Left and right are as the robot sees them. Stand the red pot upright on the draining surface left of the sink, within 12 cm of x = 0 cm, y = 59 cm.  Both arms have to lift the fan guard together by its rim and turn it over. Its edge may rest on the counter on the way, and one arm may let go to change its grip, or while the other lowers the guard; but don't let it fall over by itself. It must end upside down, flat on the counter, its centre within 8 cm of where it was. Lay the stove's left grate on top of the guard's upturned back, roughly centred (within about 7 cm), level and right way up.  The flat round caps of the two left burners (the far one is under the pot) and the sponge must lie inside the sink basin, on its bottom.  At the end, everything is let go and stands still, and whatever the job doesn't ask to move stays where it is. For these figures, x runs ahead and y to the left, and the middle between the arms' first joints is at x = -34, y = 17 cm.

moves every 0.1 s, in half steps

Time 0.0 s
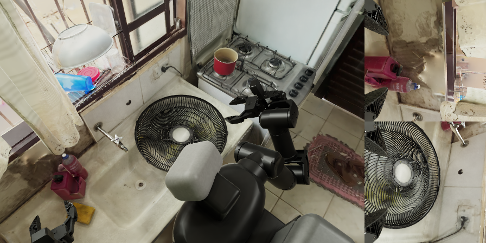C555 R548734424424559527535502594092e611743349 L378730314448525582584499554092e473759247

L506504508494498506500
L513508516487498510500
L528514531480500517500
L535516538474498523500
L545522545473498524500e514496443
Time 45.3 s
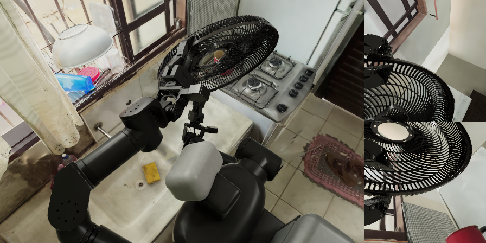C555 R523720453519431570470564571045e573756360 L509622413535466587561579506011e433649288

R501520510492500500500 L499496499
R501522510492500500500
R501518507493500499500
R501512504
R501508501
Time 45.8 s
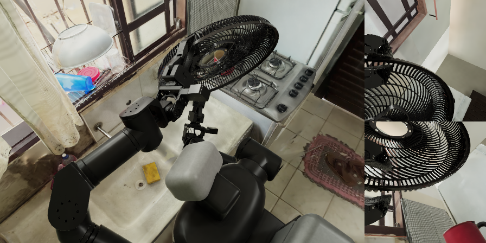C555 R523722454519434573471567568045e573756359 L509622413535466587561579506011e434649288

hold
hold
hold
R504520484492498503500e507504482
R511562446473496510500e523512441
R521594414459494513500e536514408
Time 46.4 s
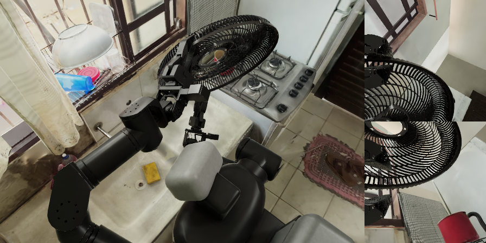C555 R525730447520444580467573559045e575757354 L509622413535466587561579507011e433649288

R520578424463494511500e534508418
R513536462483498506500e518502459
R504506490
hold
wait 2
R520502500499504499500e508498494
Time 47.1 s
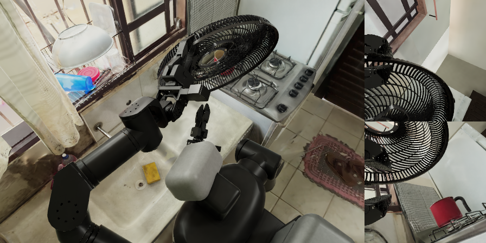C555 R528738440521455587464579550045e581758344 L509622413535466587561579507011e433649288

R572506499500514494500e530496479
R639504495501526487500e558488456
R695494483503538477500e581476439
R724474469506544472500e593462429
R728444454510544467500e599448427
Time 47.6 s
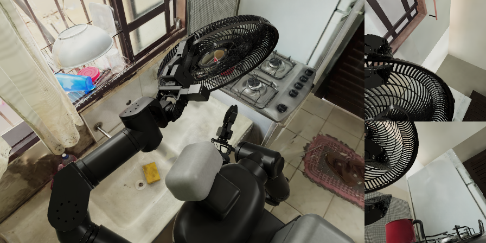C555 R569734436536447577492580559045e596753332 L509622413535466587561579507011e433649288

R708418445514538463500e596438430
R670406444514532463500e585434438
R622412449513524468500e564442453
R568438466509514477500e538460470
R527474487503506492500e516484487
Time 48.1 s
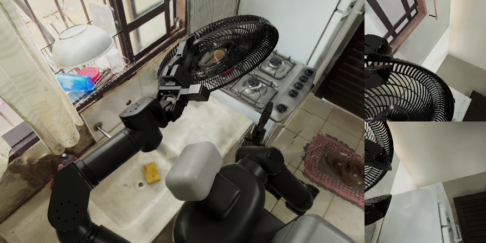C555 R601716425536431563524572565045e613740320 L509622413535466587561579507011e433649288

R506496497
hold
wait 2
L506508503503502506490
L514516506507504513490
L517546514510508521490
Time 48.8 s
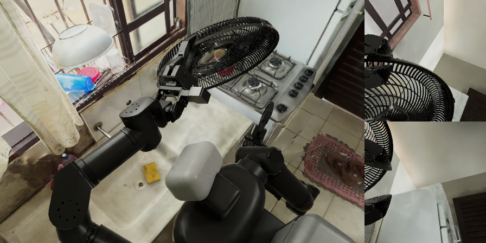C555 R601715425536431563525572565045e613740320 L511622413540463584555583510011e433650289

L517572520511512525490
L506588523507508521490
L496590521504506518490
L496582516504506516490
L491580514503504511490
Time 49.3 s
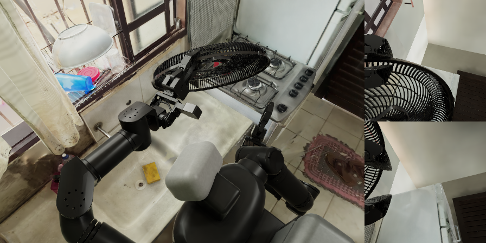C555 R601715425536431563525572565045e613740320 L513640415553465577540591514011e432658293

L490582513503504511490
L491580511503504511490e491546514
L490580510503502511490e491548514
L491580508504502510490
L490576507504502510490
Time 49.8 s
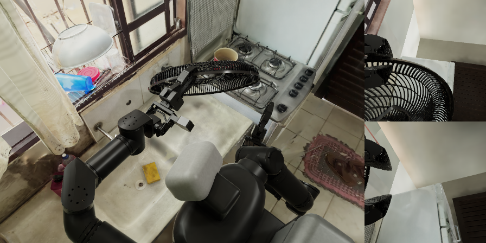C555 R601715425536431563525572565045e613740320 L512659416560467573531594518011e430667295

L492580506503502508490
L492580503504502510490
L492580503504502510490
L489578500504502507490e494552506
L490576496506502506490e493558504
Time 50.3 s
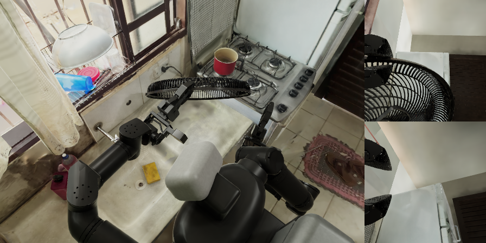C555 R601715425536431563525572565045e613740320 L510677415566468568522595523011e430676297

L487568496504502504490
L489542500
L490538499503500503490
L494534494506502503490
L493538496e499534499
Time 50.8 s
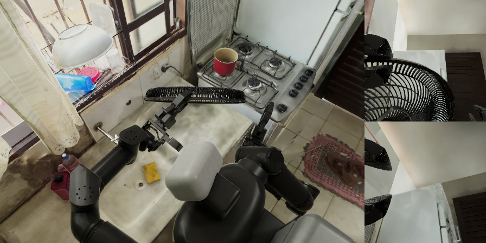C555 R601715425536431563525572565045e613740320 L508688413568467565520594527011e429682297

L496530496501500501490e497534497
L494522497
L494514500503500500490
L497514500
L497518500
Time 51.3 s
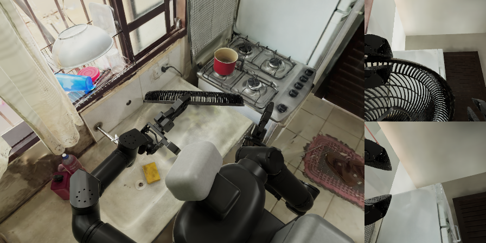C555 R601715425536431563525572565045e613740320 L507692412569467564519594528011e428687297

L500518500501500501490
L500516500e500524497
L499510501e500526497
L499504501
L500504503
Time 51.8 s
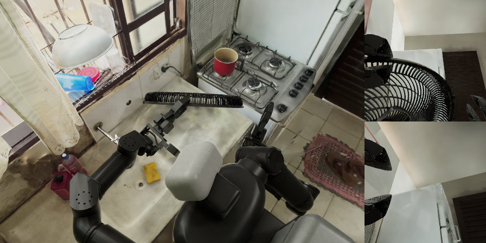C555 R601715425536431563525572565045e613740320 L507694411569466564518594530011e428691296

L503504503
L503504503
L500504503
L501504501
L501504501
L501504501
hold
L492516489500502500514
L482528476501504501512
L470542465503506500510
